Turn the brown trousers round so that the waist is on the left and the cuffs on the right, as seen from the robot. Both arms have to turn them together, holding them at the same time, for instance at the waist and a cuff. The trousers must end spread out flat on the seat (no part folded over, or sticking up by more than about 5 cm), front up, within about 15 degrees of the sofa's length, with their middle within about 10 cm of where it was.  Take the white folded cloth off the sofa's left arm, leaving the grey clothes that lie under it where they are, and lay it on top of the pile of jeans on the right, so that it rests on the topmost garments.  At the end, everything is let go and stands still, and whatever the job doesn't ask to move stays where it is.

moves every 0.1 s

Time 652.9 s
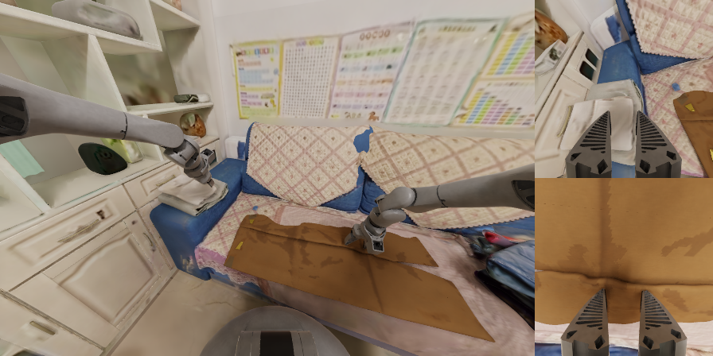C530 R611670374506596529402500520079e623536287 L421601417484574565587542473059e408491297 E500530

R500503502
R500503500
R500502499
R500502499
R500502499
R500500500
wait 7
R500487496
R501473492
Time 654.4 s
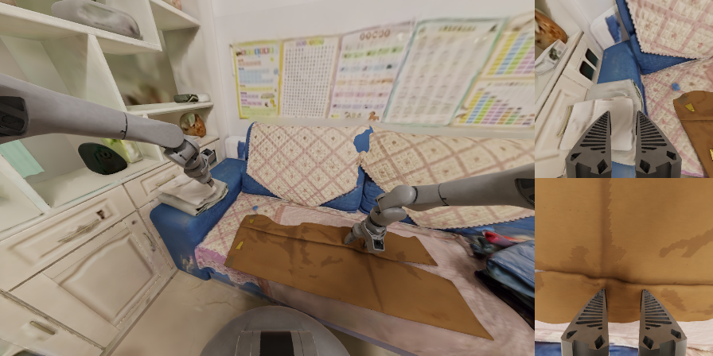C530 R610667373506596528402500519079e623534286 L421601417484574565587542473059e408491297 E500530

R502454493
R502443495
R501433503504503501500 L500507500
R499429508507505501500 L500513501
R498428512511507502491 L499520501
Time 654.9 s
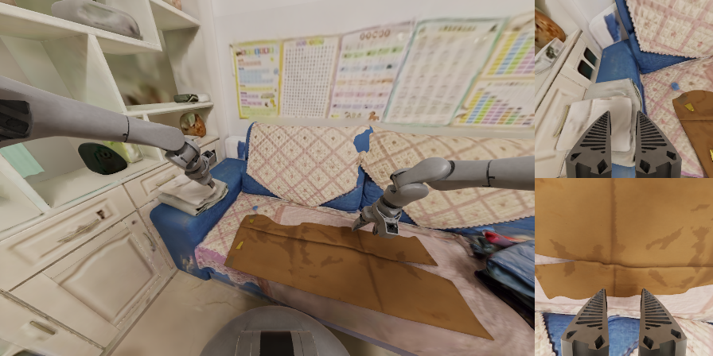C530 R611638372507594533403499523077e629527273 L422604417484574565587542473059e408493298 E500530

R498428513513508502491 L498523502499500500500
R498430513513509503490 L498522501
R497431513513509504495 L500519501
R497439513513509504492 L500516501
R497448513512508504495 L499513501e496511503
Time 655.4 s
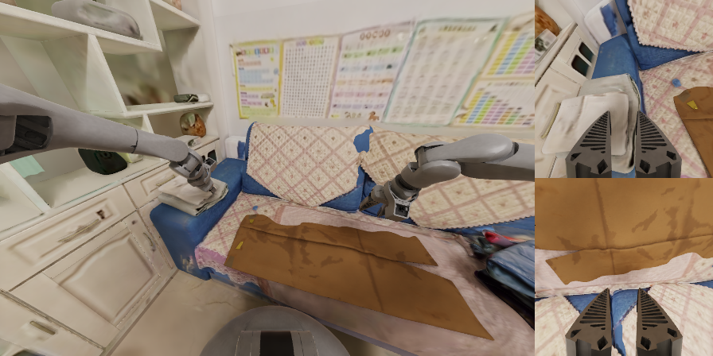C530 R610612373509588547407490536061e633530258 L422613418485575565587542473059e409497301 E500530

R499455517510505502500 L499508501e496508501
R500464519508502500500 L496506498
R501491505 L497502499
R501500500 L497501500
R501498502 L497501500
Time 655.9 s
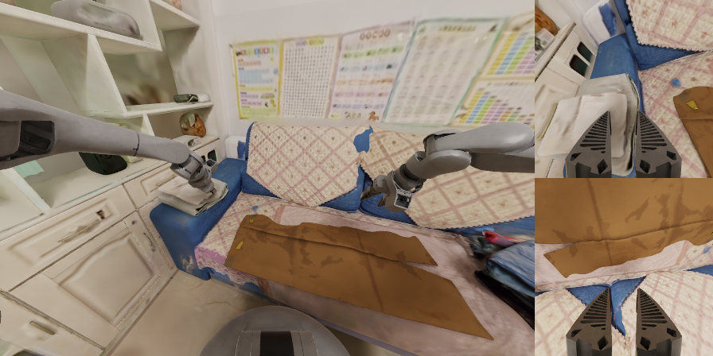C530 R610602377509584553409486538059e633528256 L422614418485575564587541473059e408499301 E500530

R501499502 L497501500
L498501499
hold
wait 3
L500501501
L499502502
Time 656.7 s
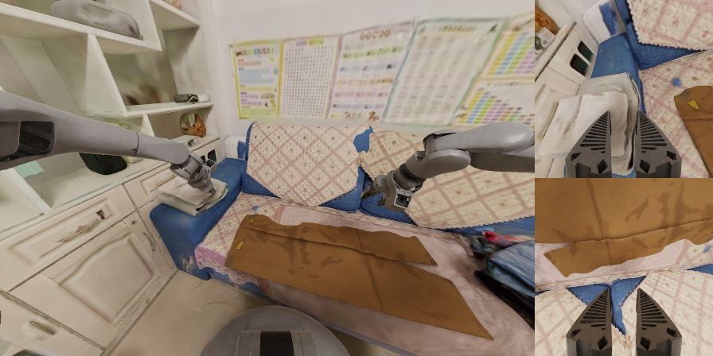C530 R610602378509584553409486538059e633528256 L421615418484575564587542473059e408499301 E500530

L499502502
L500502502
L501502502
L501502503
L501502503
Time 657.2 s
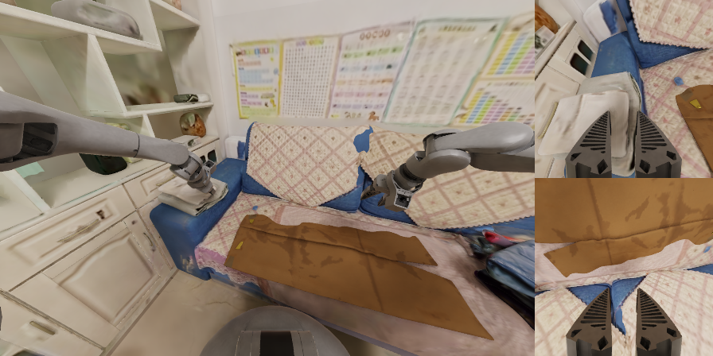C530 R610602378510584553409486538059e633528256 L420616418484575564587542473059e408499302 E500530

L502502503
L502502503
L502501503
L501501503
L501501503
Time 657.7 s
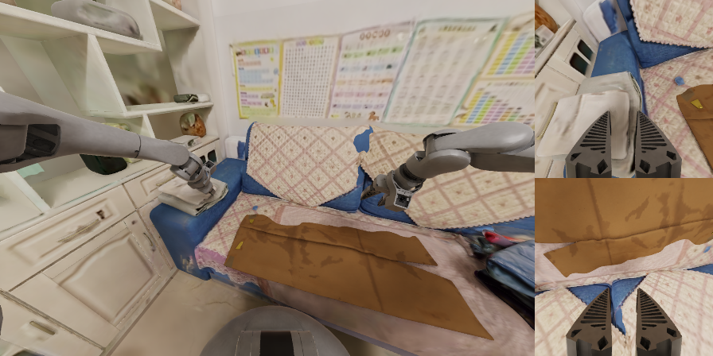C530 R610602378509584553409486538059e633528256 L419616419484575564587542473059e409500302 E500530

L501502503
L501502503
L501502503
L502501503
L502502503501500499500
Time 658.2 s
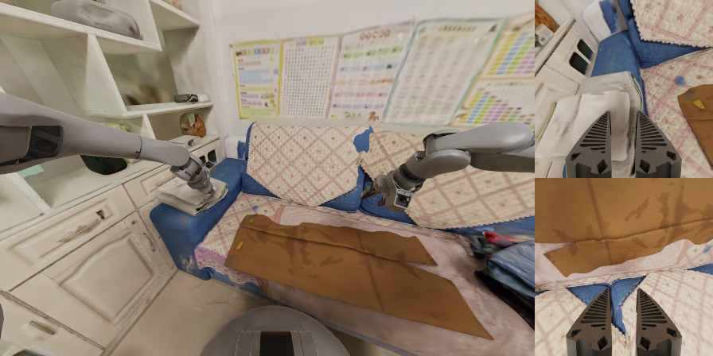C530 R610602378509584553409486538059e633528256 L419617420484575564587542473059e409501303 E500530

L502502503
L501502502
L500502503
L499502503
L501502503
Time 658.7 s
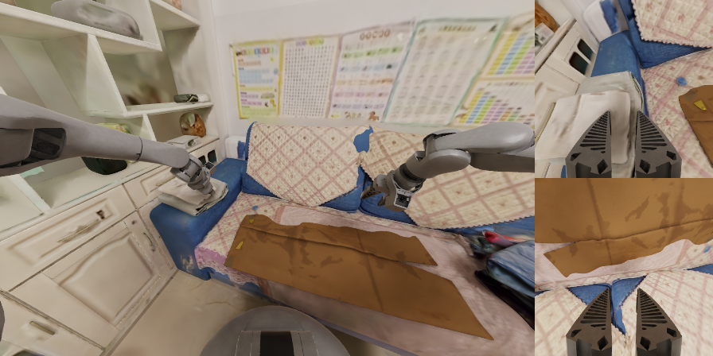C530 R610602378509584553409486538059e633528256 L418618420484575565587542473059e409501303 E500530

L501502503
L502501503
L502501502
L503502502
L502502502
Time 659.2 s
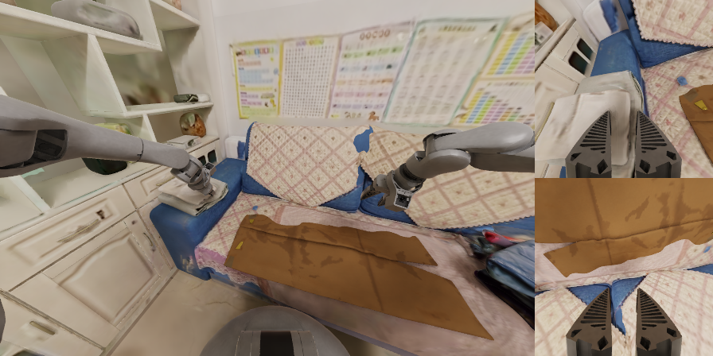C530 R610602378509584553409486538059e633528256 L418619421484575565587542473059e409502304 E500530

L502501502
L502501502
L502502501
L502503501
L502502501
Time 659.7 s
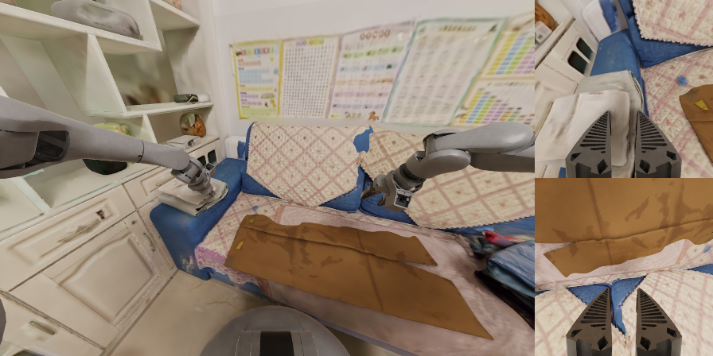C530 R610602378509584553409486538059e633528256 L418620421484575565587542473059e409503304 E500530

L502502501
L502502502
L502503502
L502502501
L500500500
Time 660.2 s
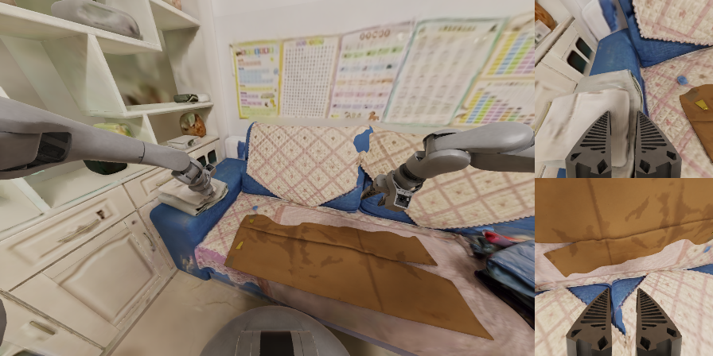C530 R610602378509584553409486538059e633528256 L418621421484575565587542473059e409503304 E500530

hold
hold
hold
L501501501
L501502501
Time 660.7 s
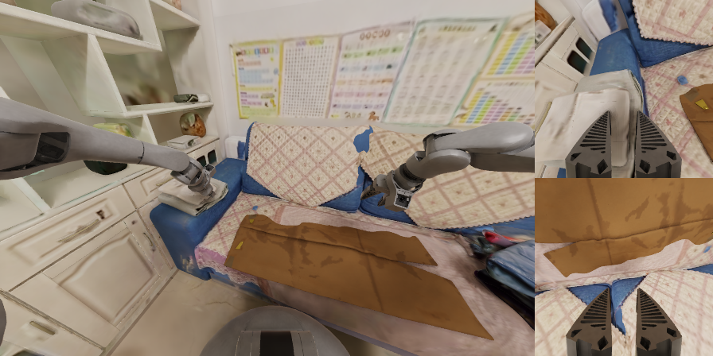C530 R610602378509584553409486538059e633528256 L418621421484575565587542473059e409503304 E500530

L501503500
L501504500
L500505500
L500505500
L500504500
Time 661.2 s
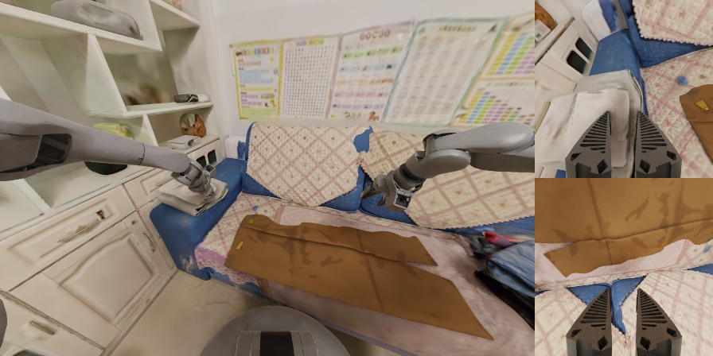C530 R610602378509584553409486538059e633528256 L418622421484574565587542473059e409504304 E500530

L500504499499500501460
L500503499499500501460
L502504498499500500460
L500505497499500500480
L500505497499500500492
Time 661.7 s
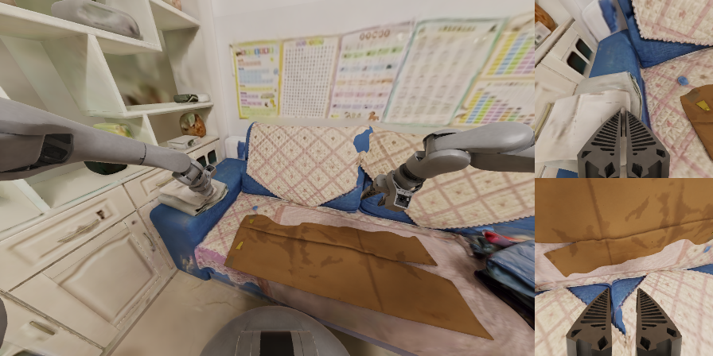C530 R610602378509584553409486538059e633528256 L418621422484574565587542473009e410504305 E500530

L500504497499499500492
L500504497499500500492
L500504498
L500504498
L500503498
L500503498
L499503498
L499503498
L500503498
L499503498
L498486498499500499492
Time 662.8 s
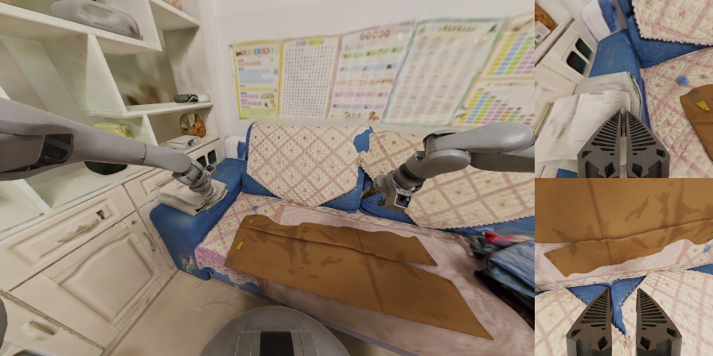C530 R610602378509584553409486538059e633528256 L418621421484574565587542473009e409503304 E500530

L496468499499500498492
L496446502499499497492
L498434504499499496492
L500426505500500496492e491474479
L501425503501500496492e491477479
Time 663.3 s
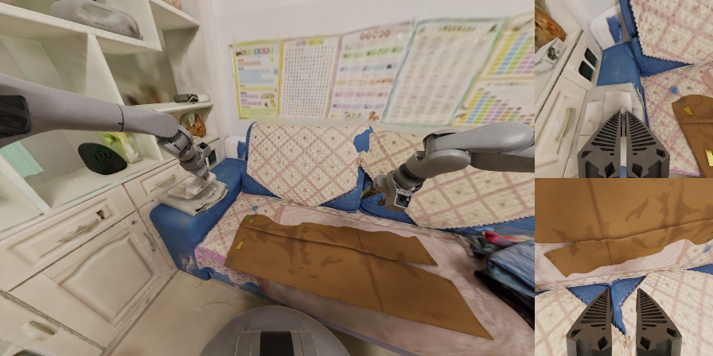C530 R610602378509584553409486538059e633528256 L418594421489577563589536471008e407491296 E500530

L501431497500499497492
L507431495
L516428494500499497492
L521431492500500497492e507478488
L536444491500501497492e509483492
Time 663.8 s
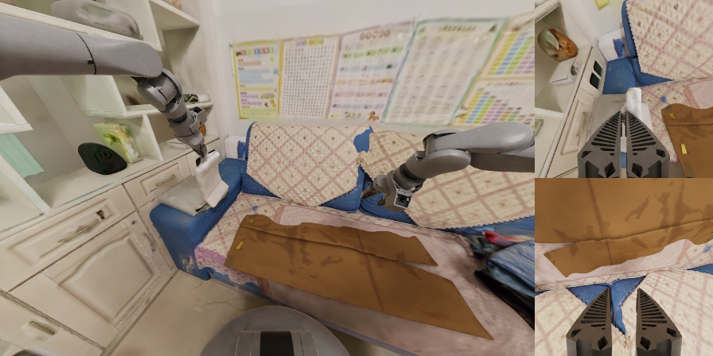C530 R610602378509584553409486538059e633528256 L426562417493578562591531472008e409479289 E500530

L547464487499502496492
L558477489499504497492
L563481492500506499492
L567487493500507500492
L569489494501507500492
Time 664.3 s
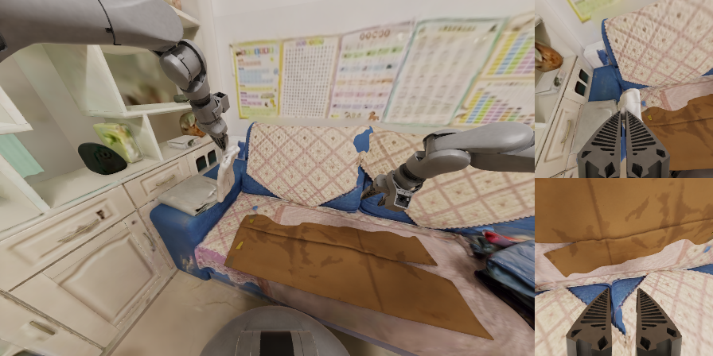C530 R610602378509584553409486538059e633528256 L452553411500580560590526465008e417473290 E500530

L570491495501507500492
L570493495501508501492
L569494497501508501492
L569496497501508501492
L568497497502507501492e534502513
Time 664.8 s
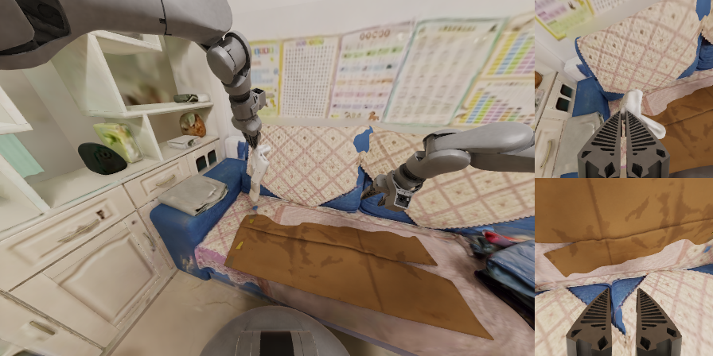C530 R610602378509584553409486538059e633528256 L489550408508579560584528453008e435470294 E500530

L568498496502507501492e536505513
L558502497500506501492
L550502497500506501492
L542501497500505501493
L534500498501504501492
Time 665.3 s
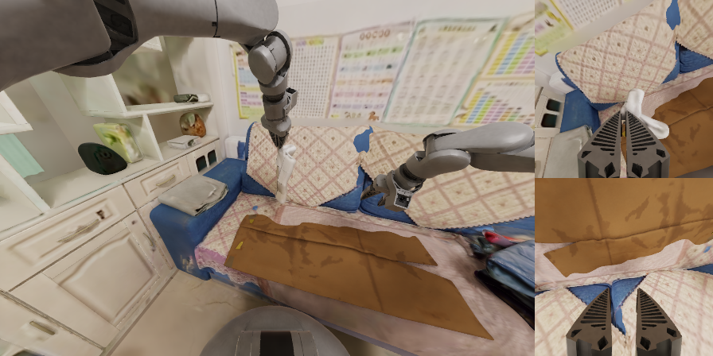C530 R610602378509584553409486538059e633528256 L514550407513579560578529445008e449471298 E500530

L519500499
L508500500
L503498502
L502498502
L502498501
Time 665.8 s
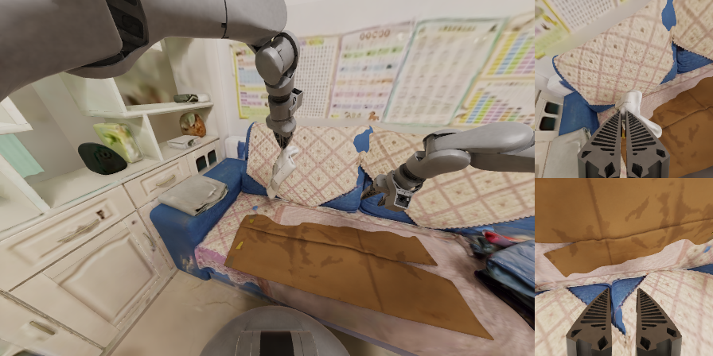C530 R610602378509584553409486538059e633528256 L517550406513579560577530444008e452472298 E500530

L502499501
L502499501
hold
hold
hold
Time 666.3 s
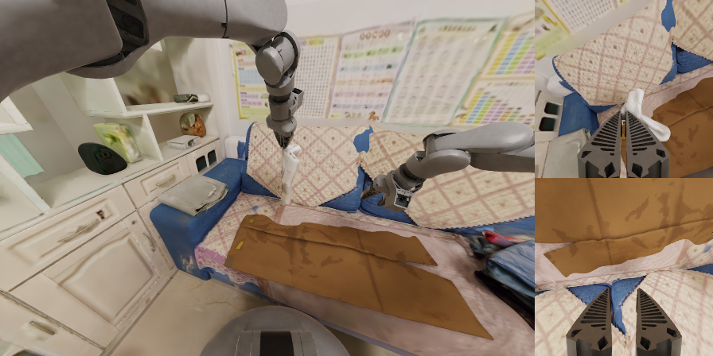C530 R610602378509584553409486538059e633528256 L518550406513579561577530444008e452472298 E500530

hold
hold
hold
hold
hold
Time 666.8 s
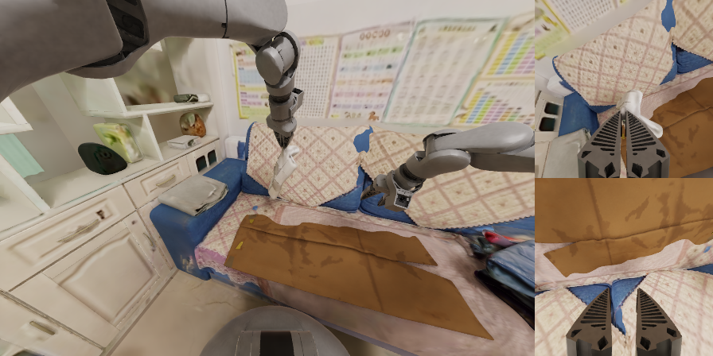C530 R610602378509584553409486538059e633528256 L518550406513578561577530444008e452472298 E500530

hold
hold
hold
hold
hold
